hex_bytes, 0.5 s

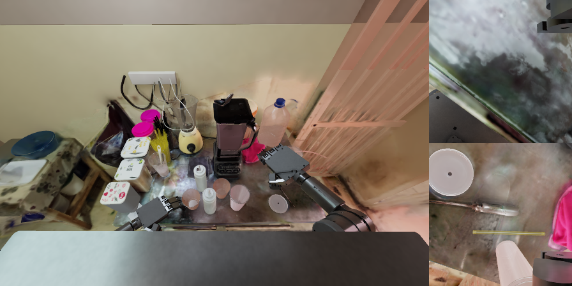R 248 533 307, 21 97 8, -6 9 -99, 95, tips -60 -41 149, -88 -148 147, -64 -168 144, -6 -90 64. L -221 787 194, 14 97 -22, 39 15 91, 116, tips -60 53 145, -88 181 129, -69 211 123, -11 105 32. Base. Head 0 49. Camera 818, 0 75 66, 100 0 0

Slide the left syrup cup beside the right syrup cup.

8008008008008008003738008008008008008008008008008008008007A98378067EA7EF7AF168800800800800800800800800800800800800800800800800800
